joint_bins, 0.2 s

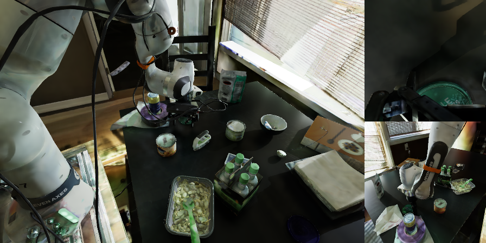R joints 16 45 5 -115 -10 158 -18, 529 222 0, -2 0 -100, -75 66 1, 88. Camera 156 -401 641, 39 66 -65, 86 -52 -1

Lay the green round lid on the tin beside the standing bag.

126 123 130 126 129 121 125 254
